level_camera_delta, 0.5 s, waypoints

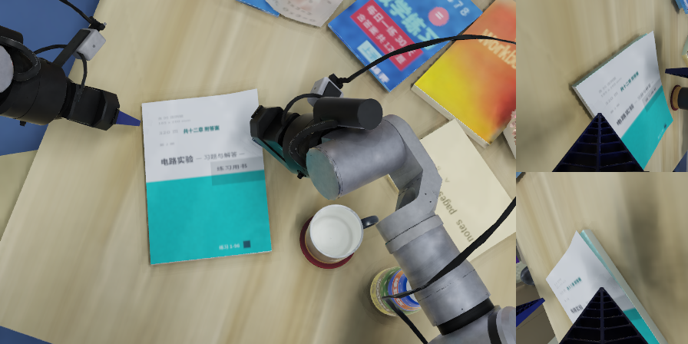R 0 961 273, -41 83 37, 69 55 -47, 0. L -194 958 300, 63 78 6, 74 -57 -36, 0. Camera 1010, 0 98 22, 100 0 0

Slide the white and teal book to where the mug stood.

R514500527499509504500 L490502490502504499500
